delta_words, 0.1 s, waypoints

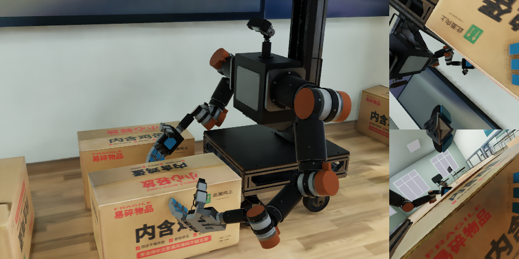R -127 717 1715, 40 -9 -91, 24 -95 20, 142, tips -102 -34 150, -164 -200 127, -135 -220 124, -105 -237 123. L 9 730 1318, 15 -44 88, -38 80 47, 143, tips -105 36 147, -156 204 128, -126 220 127, -94 233 128. Camera 1111, 0 34 94, 100 0 0

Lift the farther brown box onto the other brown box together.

R right 2 up 1 near 7 tipaway 1 tipleft 1 close 1t499499500i500500500m499499499r500499500 L left 2 down 1 away 7 tipleft 1 open 2t500500500i499501499m501499501r500501500
